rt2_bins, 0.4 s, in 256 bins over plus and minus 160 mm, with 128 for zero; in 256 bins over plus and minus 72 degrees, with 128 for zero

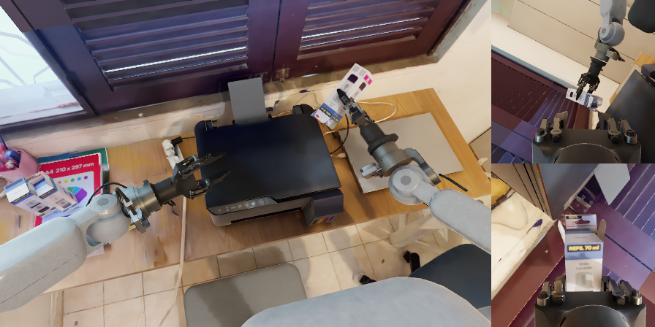R 594 -376 284, 98 17 -6, -6 62 78, 50. L 442 -11 320, 26 -96 -2, -45 -10 -89, 53. Camera 118 13 985, 42 -10 -90, -22 -97 0

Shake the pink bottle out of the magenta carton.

0 117 168 170 82 101 153 120 141 63 132 132 106 105 107
